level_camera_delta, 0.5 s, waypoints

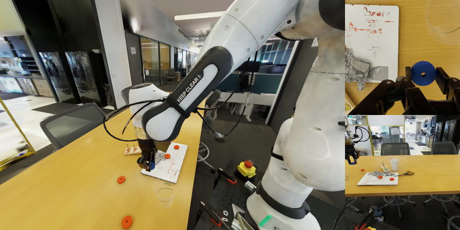R -94 421 379, 2 100 1, -29 2 -96, 37. Camera 565, 0 43 90, 100 0 0

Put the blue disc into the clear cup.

R555495442499497501463
